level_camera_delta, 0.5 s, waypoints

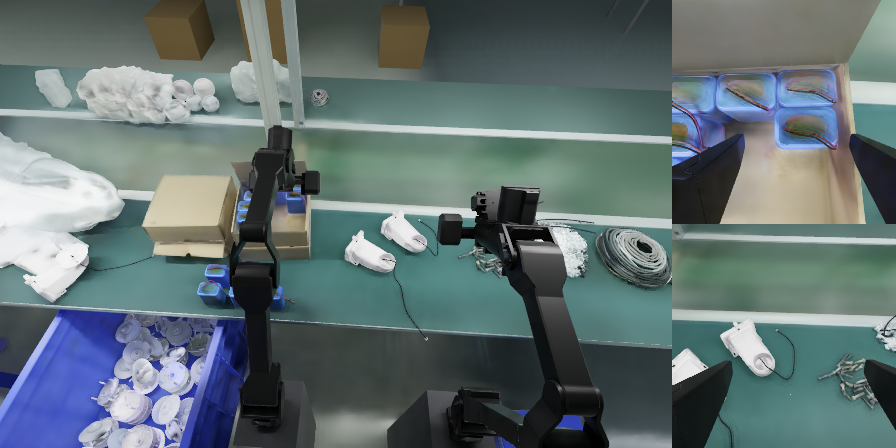R 306 575 456, 3 61 79, 100 -1 -3, 86. L -130 687 665, 1 85 53, 100 0 -2, 69. Camera 876, 1 79 62, 100 -1 0

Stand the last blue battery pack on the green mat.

R500500500 L507517514500499499501
